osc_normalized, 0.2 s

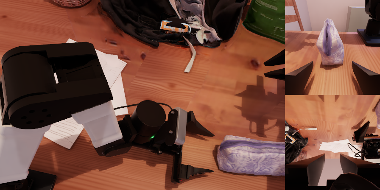R 334 -188 164, 0 76 -65, -100 0 1, 28. L 168 -97 34, 6 -95 -30, -100 -7 0, 84. Camera -47 12 625, 49 11 -87, 21 -98 0

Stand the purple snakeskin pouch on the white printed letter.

[0.000, 0.000, 0.000, 0.000, 0.000, 0.000, 0.38, 0.003, -0.173, -0.027, -0.050, -0.007, -0.003, -0.92]
